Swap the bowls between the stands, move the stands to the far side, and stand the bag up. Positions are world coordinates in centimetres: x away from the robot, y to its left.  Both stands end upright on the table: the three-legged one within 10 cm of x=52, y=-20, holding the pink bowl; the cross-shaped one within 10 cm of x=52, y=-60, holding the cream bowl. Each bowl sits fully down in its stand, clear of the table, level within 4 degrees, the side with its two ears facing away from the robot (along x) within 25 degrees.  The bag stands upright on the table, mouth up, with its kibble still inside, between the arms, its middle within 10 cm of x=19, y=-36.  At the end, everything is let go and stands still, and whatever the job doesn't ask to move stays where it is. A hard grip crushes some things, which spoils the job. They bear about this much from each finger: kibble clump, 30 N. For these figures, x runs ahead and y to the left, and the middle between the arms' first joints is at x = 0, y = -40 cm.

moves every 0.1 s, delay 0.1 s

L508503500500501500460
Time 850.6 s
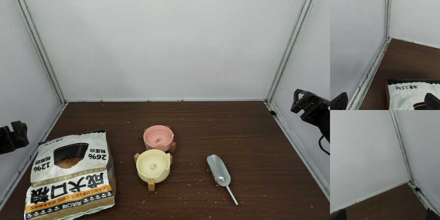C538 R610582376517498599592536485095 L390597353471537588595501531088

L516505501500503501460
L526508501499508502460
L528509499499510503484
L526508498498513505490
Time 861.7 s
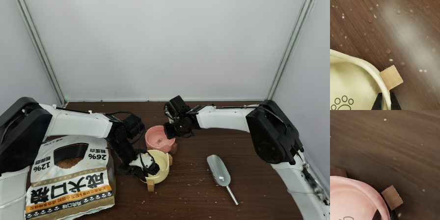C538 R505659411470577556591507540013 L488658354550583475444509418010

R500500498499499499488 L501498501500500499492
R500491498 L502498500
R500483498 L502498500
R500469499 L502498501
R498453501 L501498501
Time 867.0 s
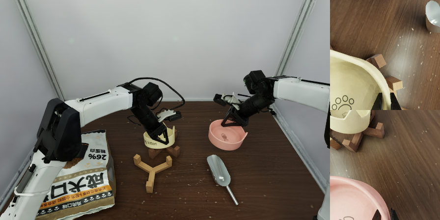C538 R557635397440577520541508591013 L505645386554583489530469410010

R500502502
R500502501
R501502501
R501503500
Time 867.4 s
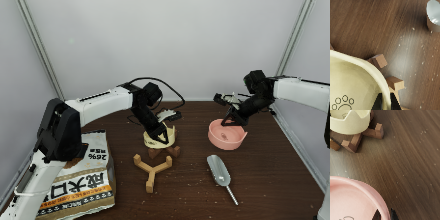C538 R557635397440577521542508591013 L504645386554584489529469409010

R501503500
R500502500
R501502500
R501502500
R501502500
R501502500
R501502500
R501502500
R501502500
R500502500
R500502500
R501502500
R501502500 L500504501
R500502500 L499509503
R501502500 L498513506499501500492
R500502500 L498517509
R500502500 L498518511499503500492
L497515511498503500492
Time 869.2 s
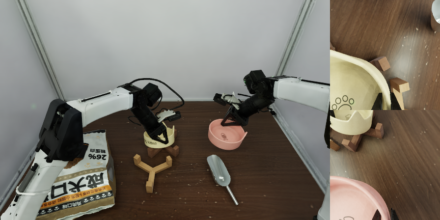C538 R557635398440577521542508591013 L504648390554583490529470409010

L496511510498503500492
L494513508497503501492
L493515506498503502492
L493517504499502502492
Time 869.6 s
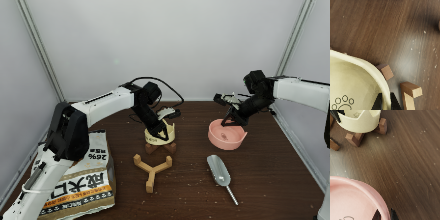C538 R557635398440577521542508591013 L504649395555583491527472408010

L493519502504502503492
L494522501509501504492
L494526501514501505492
L493526500517499507492
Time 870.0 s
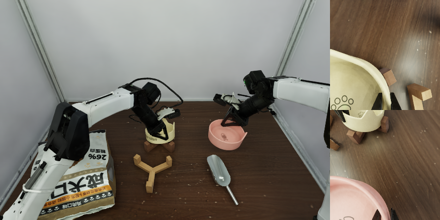C538 R557635398440577521542508590013 L504651396556583496525478406010

L493526502519498508492
L493525504520498508492
L493520505519498507492
L492515505519497506492
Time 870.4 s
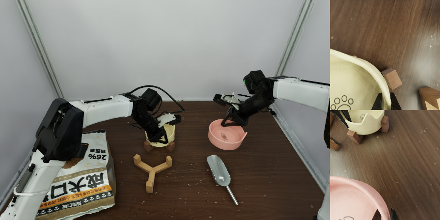C538 R557635398440577521542508590013 L504655396553584510525496403010

L495509506514497505492
L498505507509497504492
L502501509505498503492
L506500511504498502492
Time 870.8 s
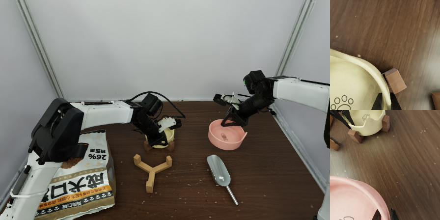C538 R557635398440577521542508590013 L504657396550585518525505403010

L509500511504498502492
L509502510503498502492
L508503508502498502492
L505502507502498502492
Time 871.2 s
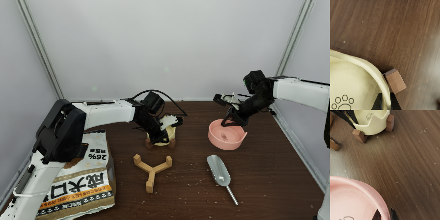C538 R557635398440577521542508590013 L506657400550585519526507404010

L506502507
L506501506
L506501505
L505501504
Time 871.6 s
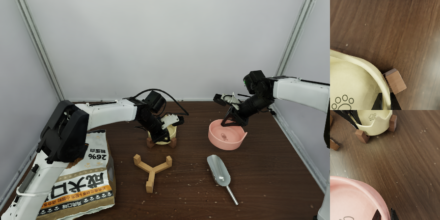C538 R557635398440577521542508590013 L507657402550585520526507404010

L503502502
L503501501
L503501501
L503501501
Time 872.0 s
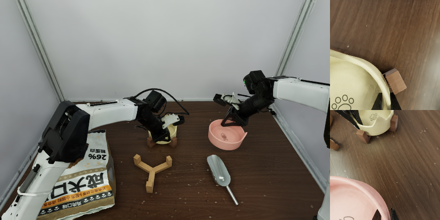C538 R557635398440577521542508590013 L507657402549585520526507404010

L503501501
L503501501
L502500501
L502499502
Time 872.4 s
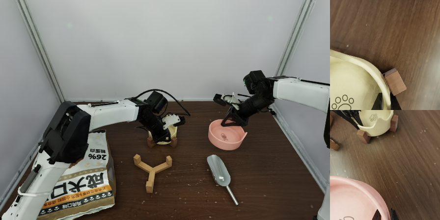C538 R557635398440577521542508590013 L507658402548585521527509404010

L501499501
L501499501
L501499501
hold
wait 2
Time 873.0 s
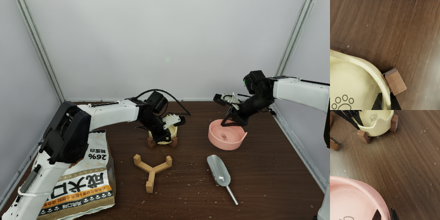C538 R557635398440577521542508590013 L508658402548585522527509404010

hold
hold
hold
L500500499499501500520
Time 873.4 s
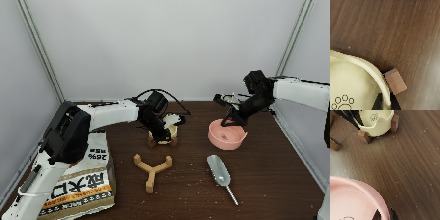C538 R557635398440577521542508590013 L508657402548585522527509404010

L499501499499500500520
L500501499499501500518
L497504496
L496504495497501502500
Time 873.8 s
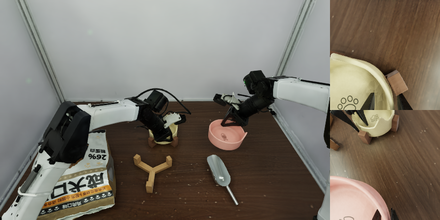C538 R557635398440577521542508590013 L509656403549584524528511404028

L497504495497500502500
L495496495497500502500
L492489494497500502500
L489476492
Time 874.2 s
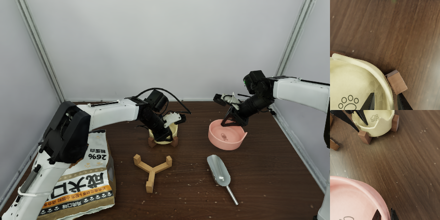C538 R557635398440577521542508590013 L508656403549584523528510404028

L486464491
L488462492
L487449490501503499500
L485444487501505499500
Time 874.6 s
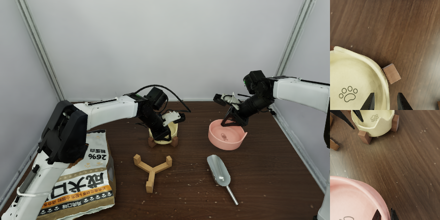C538 R557635398440577521542508590013 L507650401548585521527509404028

L483449486500506499500
R496499499 L477453480499507499500
R491499498501500499490 L471459475499508500500
R488499497 L466464468498509501500
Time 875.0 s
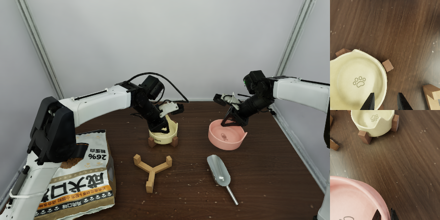C538 R557635398440578521542508590013 L504636398551584521522511403028

R489499498 L470477470497508502500
R481498496502499498490 L469486467496509502500
R476497495503499496490 L467495464495509502500
R471496494504499495490 L461499457494510503500
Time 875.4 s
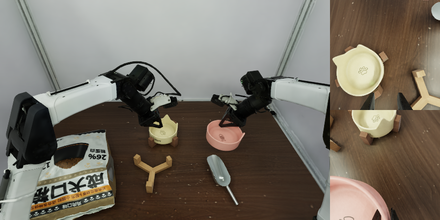C538 R554636396442579520542508590013 L497627391552583518515512402028

R476495496504500496490 L467496465496508502500
R473493497505500495490 L468492466498509501500
R470492499507501493490 L468494464498509500500
R463490498508501492490 L463500457496510501500
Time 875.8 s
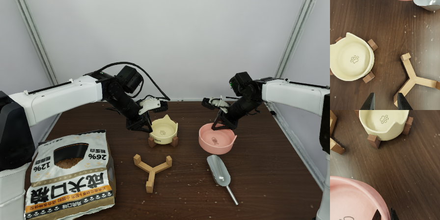C538 R545638392447583519541506591013 L487624382553584514507512401028

R467488500508500494490 L469501465496508501500
R464485503509501494490 L472500467496508501500
R464487506510502493490 L473502467496508501500
R460489505510502491490 L469507462494509502500
